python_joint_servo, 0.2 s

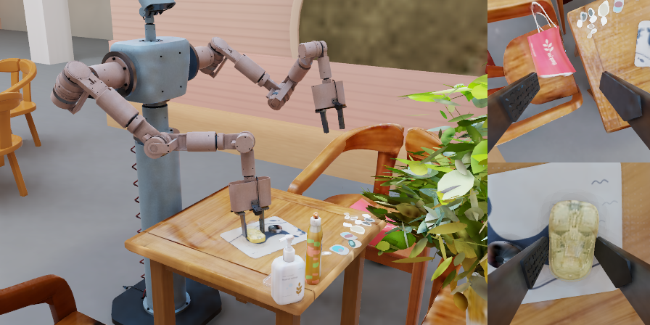R joints -43 106 64 -43 0 87 60, 529 -102 34, 16 -9 -98, -50 -87 0, 60. L joints -141 -72 113 -93 -37 116 -9, 574 430 287, 28 -10 -96, -34 -94 0, 82. Camera 1412 -1486 888, -52 78 -34, 83 56 0
right.servo_j([-0.747, 1.856, 1.114, -0.755, -0.001, 1.511, 1.039])
right.gripper.move(0.060)
left.servo_j([-2.468, -1.262, 1.969, -1.624, -0.644, 2.020, -0.166])
left.gripper.move(0.082)

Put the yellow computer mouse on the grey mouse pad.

right.servo_j([-0.754, 1.856, 1.118, -0.729, -0.003, 1.481, 1.038])
right.gripper.move(0.047)
